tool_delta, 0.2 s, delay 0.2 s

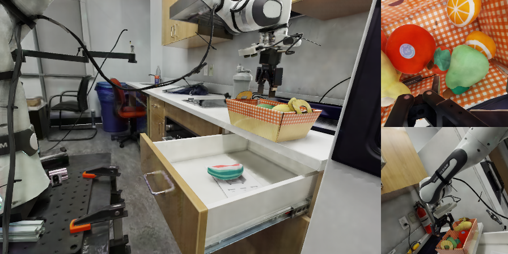R 292 66 723, 6 100 5, -11 -5 99, 85. Camera 388, 1 27 96, 100 -5 0

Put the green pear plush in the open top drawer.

R502502503500501500499
